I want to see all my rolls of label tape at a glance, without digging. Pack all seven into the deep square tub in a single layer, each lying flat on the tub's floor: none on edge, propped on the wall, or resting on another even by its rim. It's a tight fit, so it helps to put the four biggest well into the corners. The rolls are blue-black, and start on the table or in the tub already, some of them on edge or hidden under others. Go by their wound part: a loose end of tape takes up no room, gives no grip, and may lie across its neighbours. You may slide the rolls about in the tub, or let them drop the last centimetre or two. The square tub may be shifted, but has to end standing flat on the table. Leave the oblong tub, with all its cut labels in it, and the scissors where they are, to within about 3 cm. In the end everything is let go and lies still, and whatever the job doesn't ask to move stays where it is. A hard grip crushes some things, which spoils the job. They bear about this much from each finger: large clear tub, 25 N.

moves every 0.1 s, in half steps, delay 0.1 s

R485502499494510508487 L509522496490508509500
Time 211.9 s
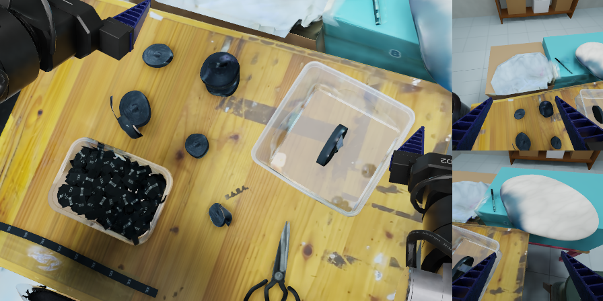C572 R538686297517561578597501478104e504648183 L438651339542556571586500449103e387649246

R469504499486522518487 L519546493480514517500
R458498506487524522479e484506545 L525560494477518522493e473478566
R459498508486522520485e504502542 L529564491477518522493e469476567
R468502504487518514479 L526570489480514519490
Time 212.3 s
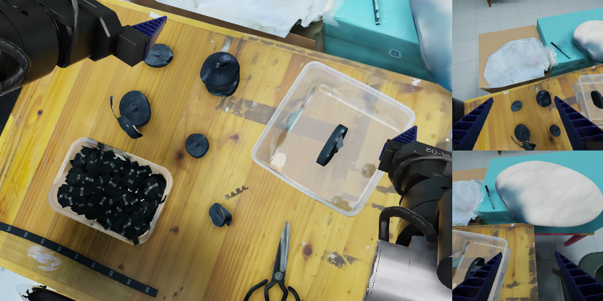C572 R532687296521570568592510462082e500649189 L442660338541570559580503441099e385646254

R468500506489516515486 L529568491483512515493
R474502502489516515493e514500530 L527568491485512514500e501488531
R484498504496508507500e532498515 L519542493490508509500e492488525
R478502501492510508486 L517544494486510512493
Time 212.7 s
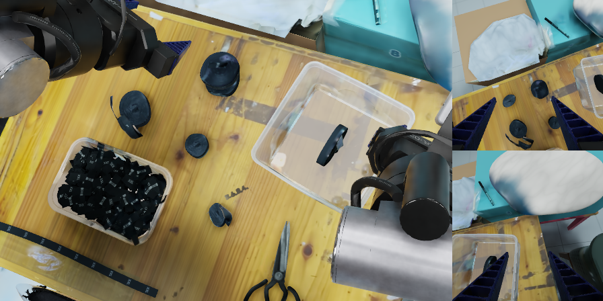C572 R527688297521577560585516450065e500649197 L447673336538580546575503434092e385644261

R463506499487518515486 L523558492482514517493
R465500507491512513493e512496532 L518548491487510514500
R470502503490514511486e520496530 L520548491485510514493
R484502502493508506486e519496520 L513532495490508509493e514488523
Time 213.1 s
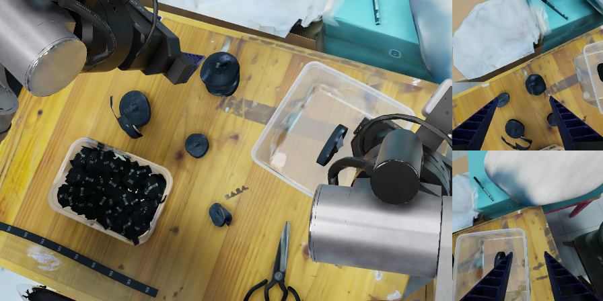C572 R521688296520583552578519440048e502649202 L451683334533588535569503428084e388641267

R470502505492510510492 L517540494486510512500
R479504499492512508500 L512534497490508511500
R472500503491514513486e516492531 L518544491486510512493
R475504498487516515486e527490533 L520552491483512515493
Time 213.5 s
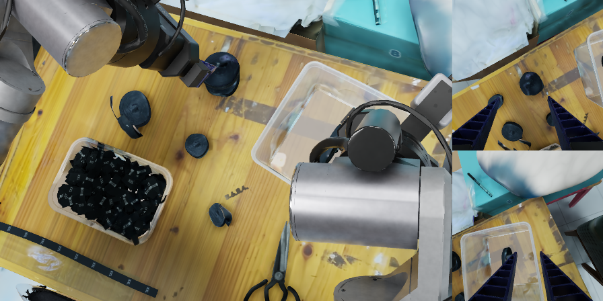C572 R516689296518587545570521432035e502648207 L454691333528593526564502423078e393639272

R480500503490512511493 L521546493485510514500
R488502503495506505489e518494514 L512522497491504506500e520488516
R484502502492512510490e518492522 L504506499
R477504499485520516495
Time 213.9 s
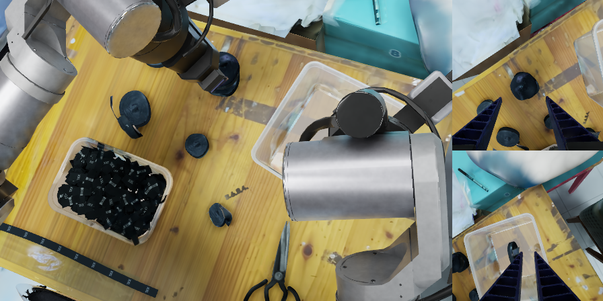C572 R512690296514591538562522425018e506646213 L457698332523596516560499420073e399636276

R472502503484524518500
R476502502486522518500e512484538
R485500499491514513500e530488521
R496500499493508506500
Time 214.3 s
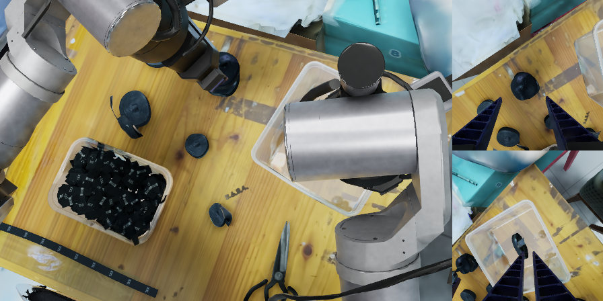C572 R507690296507596527546521414015e506643220 L457698332523596516560499420073e399636276

R488502501493508506500
R486502501494508508500
R485502499496508507500e528490512 Le486492510
R487502499496510507500e537488509 Le484492512
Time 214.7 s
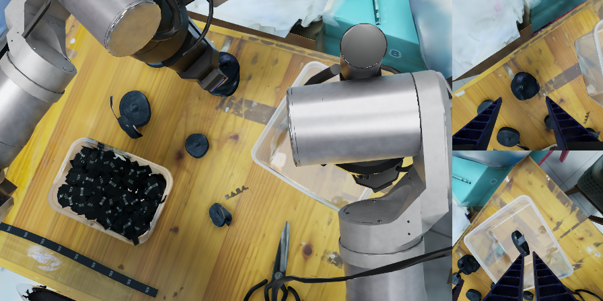C572 R504691296503597522540519410015e508642223 L457698332523596516560499420073e398636277

R494500501495506503500
R494500501
hold
hold
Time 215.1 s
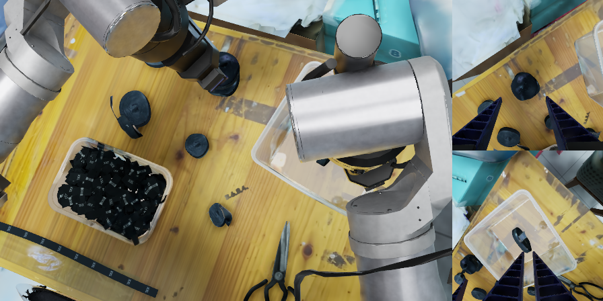C572 R503691296502598519536518408015e512640224 L457698332523596516560500420073e397635278

hold
hold
hold
hold
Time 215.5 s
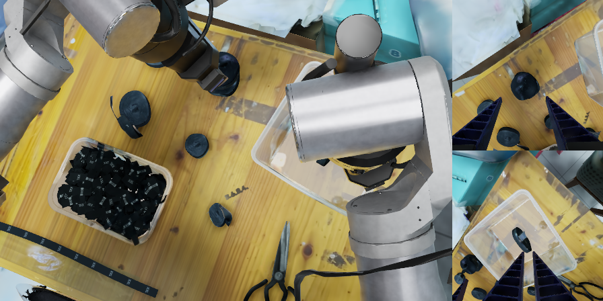C572 R503691296502598519536518408015e512641224 L457698332523596516560499420073e397635278

R500530500
R500558500
R500548494
R497540497e529496493
R499542502e536492495
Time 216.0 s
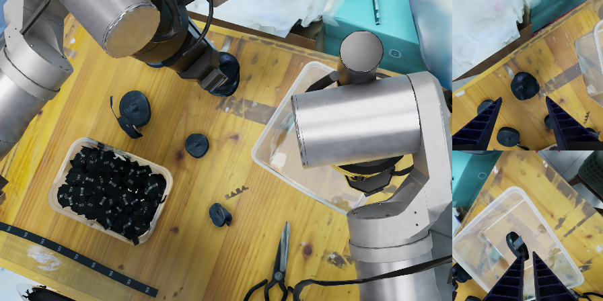C572 R502699296501598519535518408015e512641222 L457698332523596516560499420073e397635278

R506534499
R493514506
R486504512
R483500515e523484519
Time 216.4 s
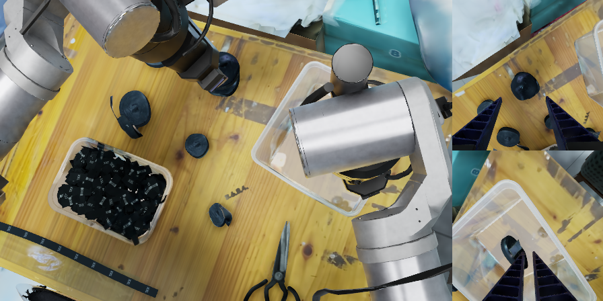C572 R502705297501598519535517408015e516640222 L457698332523596516560499420073e397635278

R483500515e531480519
R498500509
R493500506
R494500508
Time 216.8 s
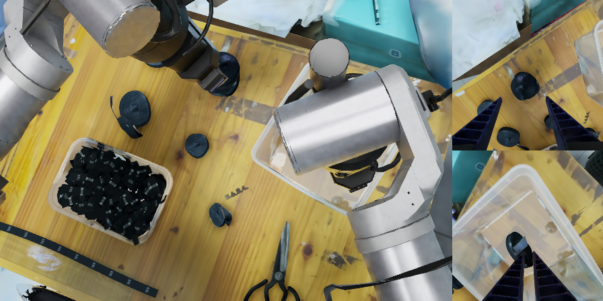C572 R499705298501598519536517408015e519638225 L457698332523596516560499420073e397635278

R490498511e518484514
R488498511e521482518
R496500509
R492500508
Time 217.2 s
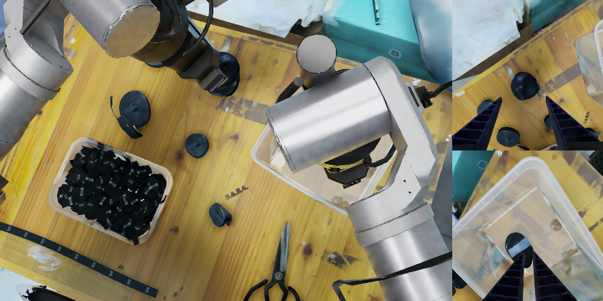C572 R497705300501598519535517408015e520636228 L457698332523596516560499420073e397635278

R493498506
R497498505e508494506
Re509494504
R505500503
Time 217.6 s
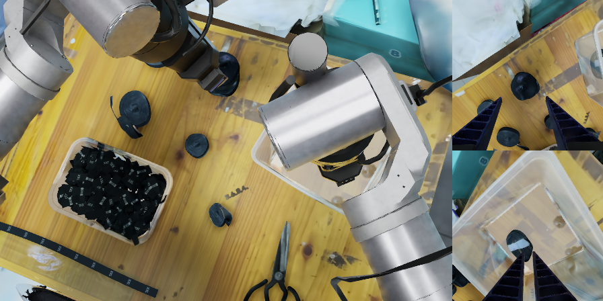C572 R495705301501598519535517408015e520635229 L457698332523596516560499420073e397635278

hold
hold
R515502525497506497500
R527506549493512496500
R525510550493512498500
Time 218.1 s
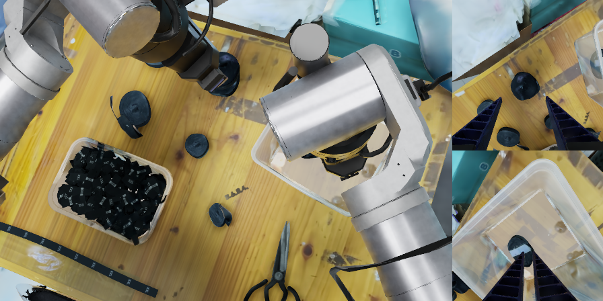C572 R498705304503598517533515407015e520633232 L457698332523596516560499420073e397635278

R519516534496510499500
R508526517496506501500e496478526
R501530504e501486514
R497522495
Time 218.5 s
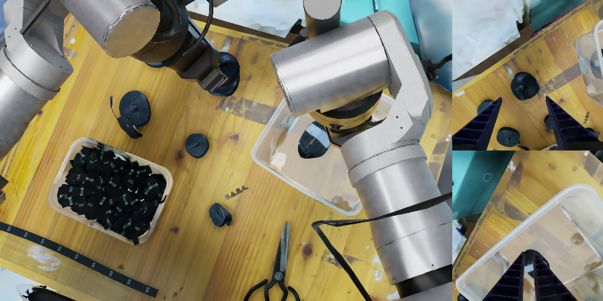C572 R500709310504599514528513405015e517628240 L457698332523596516560499420073e397635278

R485508489
R475502490
R474502488
R474502488e508500498
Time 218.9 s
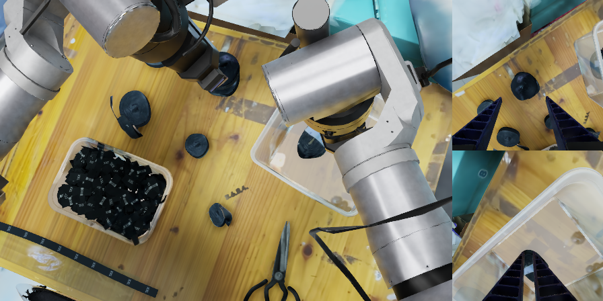C572 R498711309505599514528512405015e516629240 L457698332523596516560499420073e397635278

R474502486e510498500
R481500490
R482500492
R484502492
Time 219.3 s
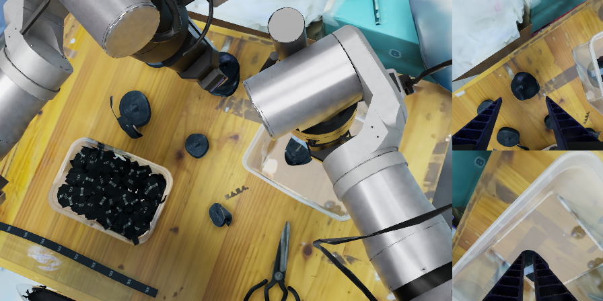C572 R493711307505599514528512405015e517629239 L457698332523596516560499420073e397635278

R483502490
R483502490e507494502
R484502492e509492504
R493500498
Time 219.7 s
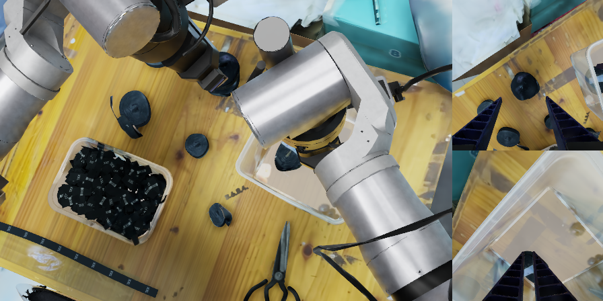C572 R490711305504599514527512405015e517629239 L457698332523596516560499420073e397635278

R496498499
hold
hold
hold
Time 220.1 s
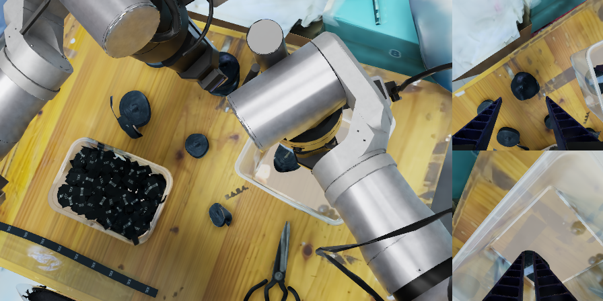C572 R489711305504599514528512405015e517628239 L457698332523596516560499420073e397635278

R490500492
R481498488
R476498487
R476498487
R481500488
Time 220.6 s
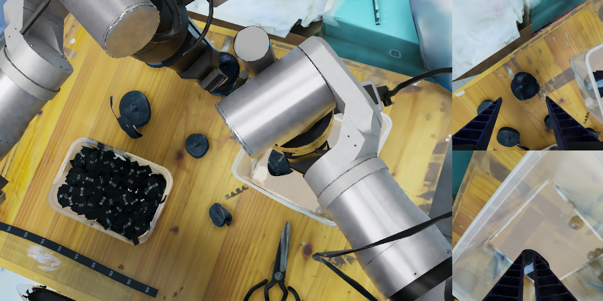C572 R486710303505599514528512405015e517629239 L457698332523596516560499420073e397635278

R488500493e508492506
R488500493e510488508
R493498498
R486498495
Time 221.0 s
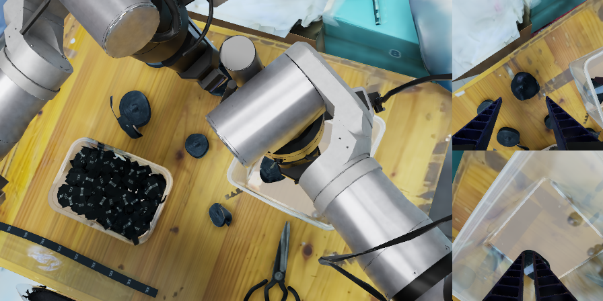C572 R484710302505599514528512405015e518628239 L457698332523596516560499420073e397635278

R486496495
R491498496
R495500497
hold
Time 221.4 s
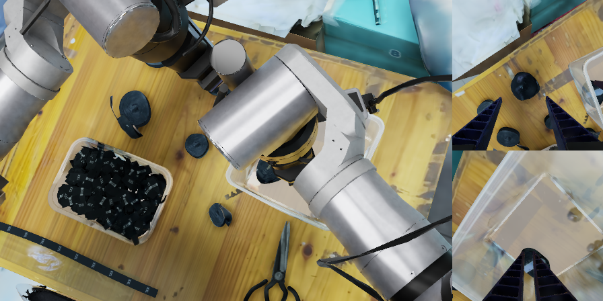C572 R482710301505599514528512405015e518628239 L457698332523596516560499420073e397634278

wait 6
R510474491501494498500 L500518502500512500500
R520448483503486497500 L503534503500526500500
R523446484503486497500 L499536502500524502500
R528452479503484497500 L500534502500512502500
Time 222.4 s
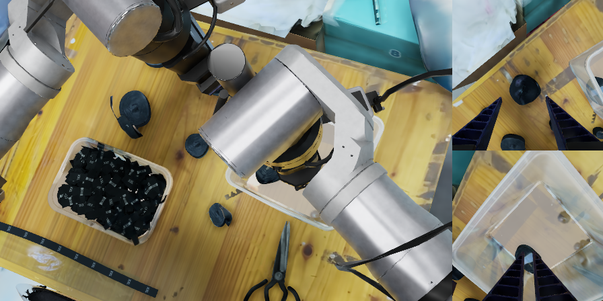C572 R485704298505599515534512407015e523627238 L457702332525596514550500413073e397634279

R536452470503478497500 L502536501500506500500
R541454467505476497500 L504538499498506500500
R539456468505476497500 L501524498
R544458462503476495500 L501512498
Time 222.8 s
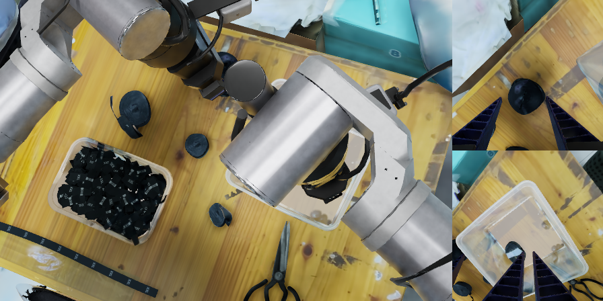C572 R492694292505598518548514414015e533625233 L458708333525596512545500411073e398634279

R547458464505478495500 L502506500
R528474479504488499500e543472483 L501504498
R529482474504484499500e544468477 L501502498500500500474
R541480467505476495500 L501500498500500500474
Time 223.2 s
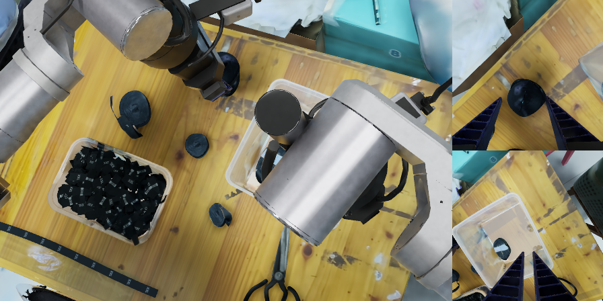C572 R499688285505598521560514421015e544620227 L457710333525596512545500411067e399634279

R543482465503478495500 L503500497500502500485e491496506
R530488470503484497500 L501500498500502500494e491494506
R527492477503488497500 L498500500500500500494
R524496480502490500500 L499500502500500500494
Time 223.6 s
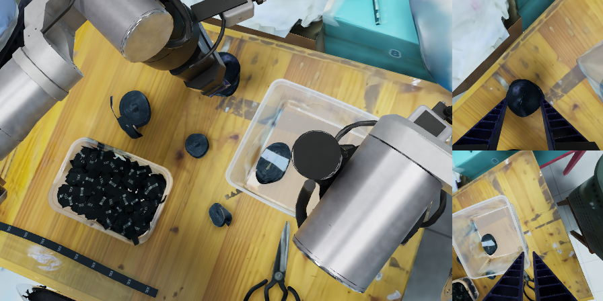C572 R507685279505597524571514431015e552615220 L458710333525596512544500410054e398633279

R519496485502492500500 L500500500500500500504
R517498487501494498500
R512498491
R513498493502496500500
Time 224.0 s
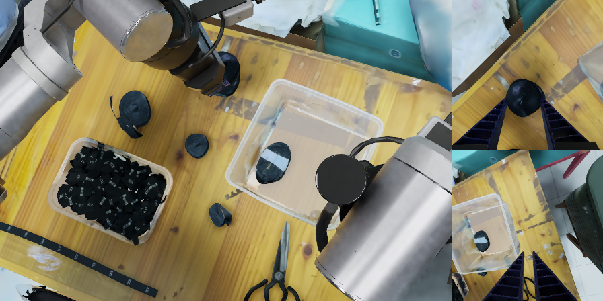C572 R510685275504597525575514435015e555613215 L458710333525596512545500411054e398633279

R511496495
R511496493500496500500
R511498493500494500500
R509498496
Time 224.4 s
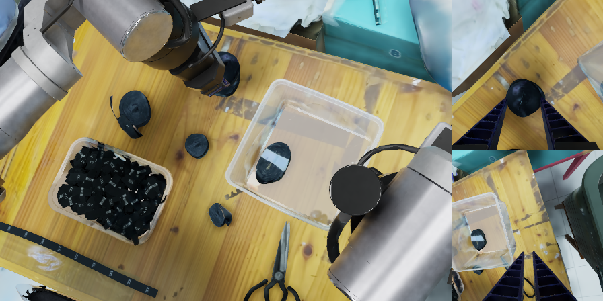C572 R512684273504597526577514438015e557612213 L458710333525596512545500410054e398633280

R504498499
hold
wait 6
L511462485498502499500
L520422472495504497500
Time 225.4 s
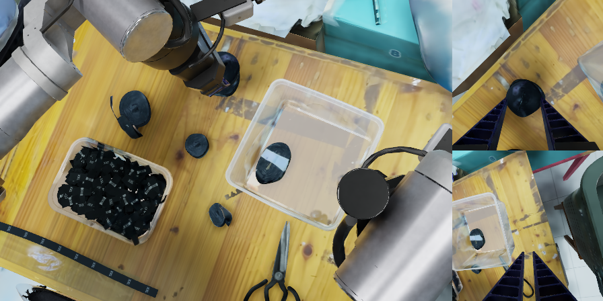C572 R513684273503597526577514438015e557611212 L458708332525596511544499410054e398633280

L537410460495508495500
L543416450493508496500
L544438444491508496500
L543458448493508496500
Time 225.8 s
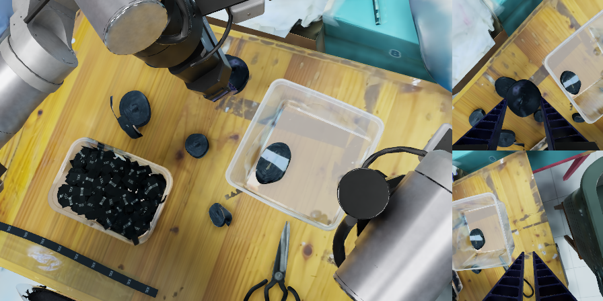C572 R513684273503597526577514438015e557611212 L465692323527596505540493409053e398632281

L534472454493506496500
L537486450493506496500e504492507
L540500445493504498500e504494507
L540506445496506499500
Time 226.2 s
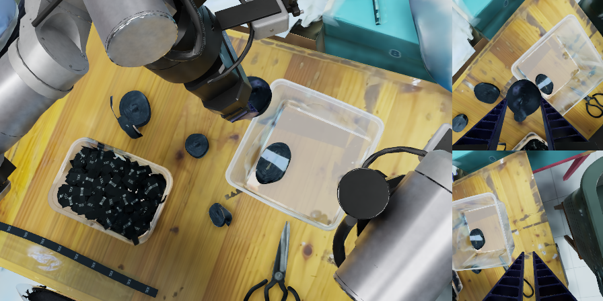C572 R513684273503597526577514438015e557611212 L473688312530595498537487408053e401632281

L543504442495506497500
L543504442495506497500
L538506445493506498500e513494503
L524506465e503488514
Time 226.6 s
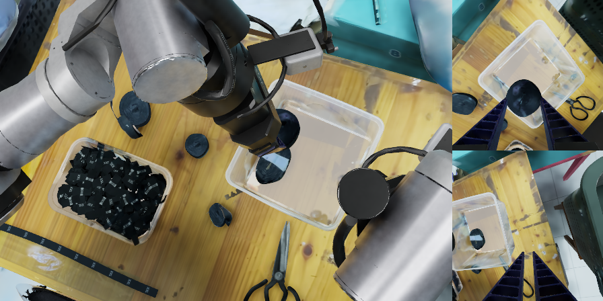C572 R513684273503597526577514438015e557611212 L482688300532594493533482407053e404632280

L517506477498502500500
L518504475498502500500
L520504472498504499500
L516504480e502490510
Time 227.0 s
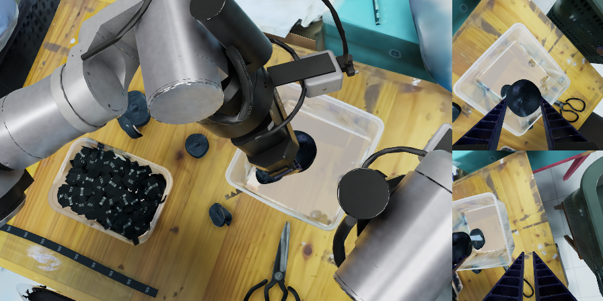C572 R513684273503597526577514438015e557611212 L486689294532594490530480407053e406631281

L512504483e499486515
L508502490500502500500
L508500490
L508500492
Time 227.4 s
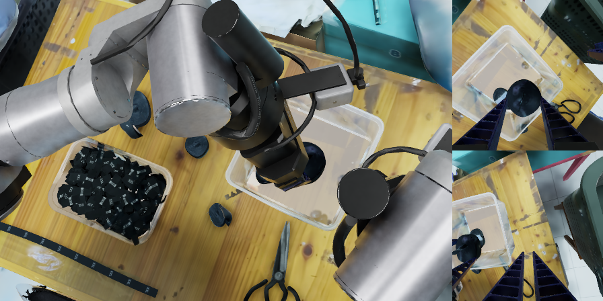C572 R513684273503597526577514438015e557611212 L488690290533594489530479407053e406630282

L510502489498502500500
L510502489e504490509
L506502492e500490510
hold
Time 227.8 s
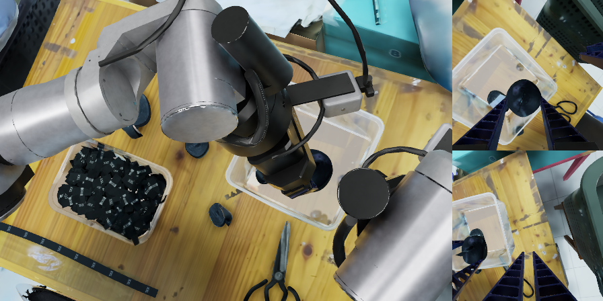C572 R513684273503597526577514438015e557611212 L490690288533594487528477407053e408629282

hold
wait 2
L507528494
L513550486
L508546482
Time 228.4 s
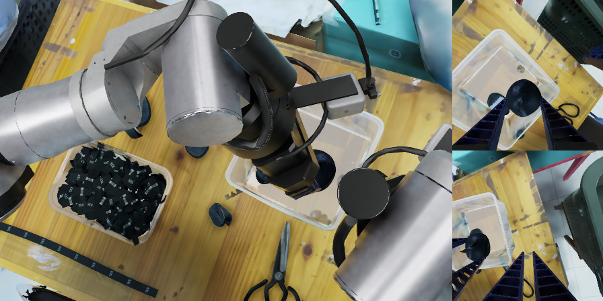C572 R513684273503597526577514438015e557611212 L491693288533594488529478407053e408630282

L507538488
L508536490
L503534489e502500500
L502524491e501496504
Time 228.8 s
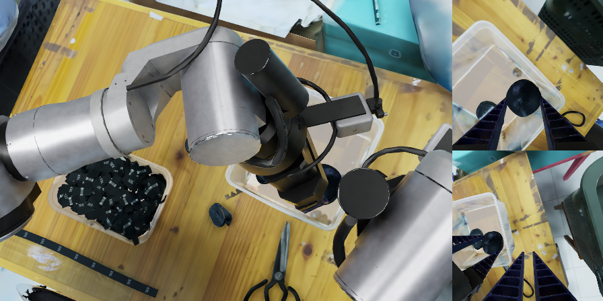C572 R513684273503597526577514438015e557611212 L493701285533594488529478407053e410632279

L500520498
L500518500
L501516498
L501514496
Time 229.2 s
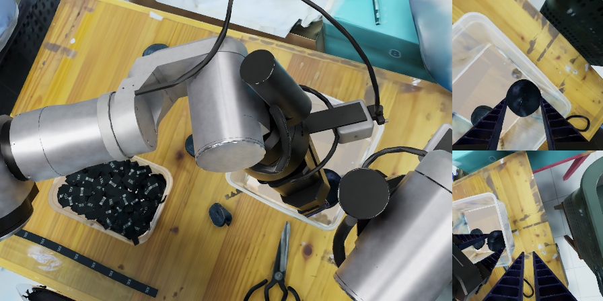C572 R513684273503597526577514438015e557611212 L493705285533594488529478407053e410631280

L501514496e500494506
L500512498e498492509
L497508503
L498506500
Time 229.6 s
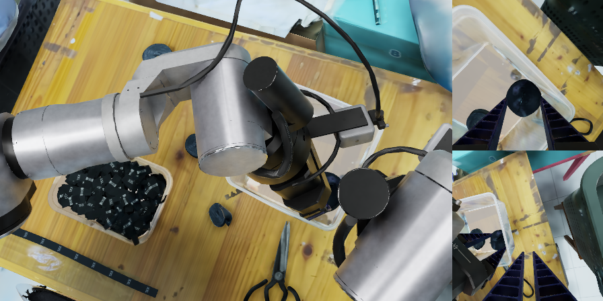C572 R513684273503597526577514438015e557611212 L494708284533594488529478407053e410631280

L500504500500500498514
L500502498500500498506
hold
hold
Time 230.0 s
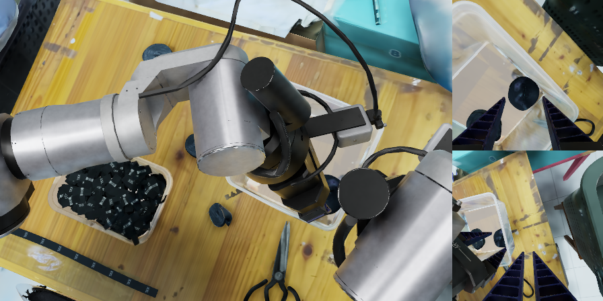C572 R513684273503597526577514438015e558611212 L493708284533594488529478407061e410631280

hold
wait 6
R522500480503490497500 L493474512502498501500
R543500458505480495500 L485448522504494501500
R546502452501480496500 L488444526504496499500
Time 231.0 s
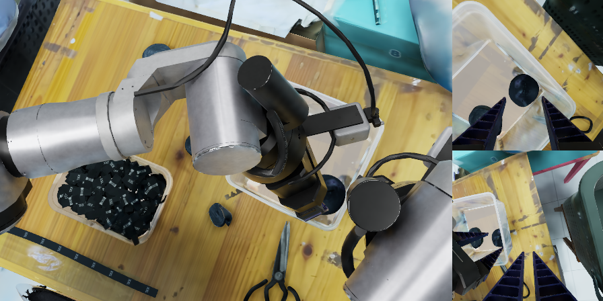C572 R516684271503596528581514443015e559609209 L492705285533594489530478407060e408630281

R518500475500490500500 L481452531506494499500
R502500493 L471454542508490498500
L468454545508490500500
L466460546508490500500
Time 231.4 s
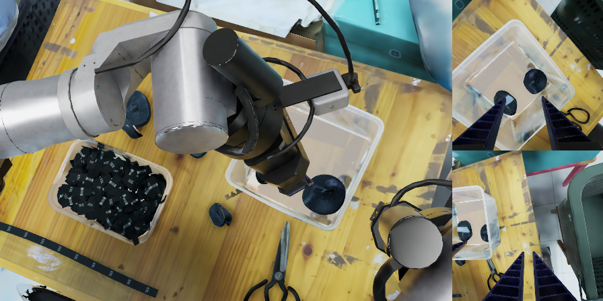C572 R520684266502596528585513448015e563604202 L487695293534594495536482408060e402627285

L465464550508490500500
L464470548508492500500
L462478546508492498508
L457486550506490499508
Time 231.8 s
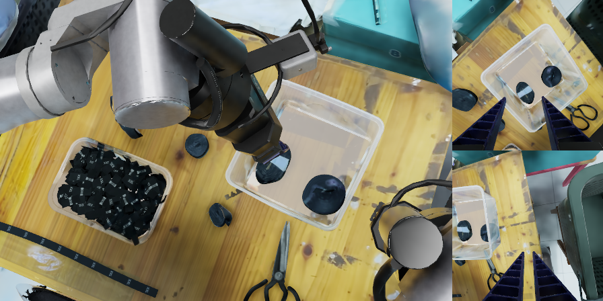C572 R520684266502596528585513448015e563604202 L480688303534594503542488410061e396624288

L460492547506490500505
L462500546506490500509
L459508549506490499508
L457510552506492500505
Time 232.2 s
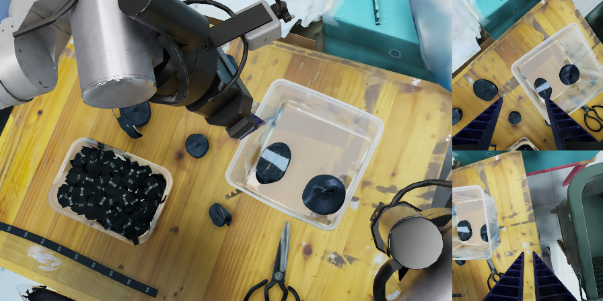C572 R520684266502596528585513448015e563604202 L471687313534594510548492413072e388623289

L459524549508490500500
L462532546508490500500
L464536538504490501500
L481518521502494500500e493510489
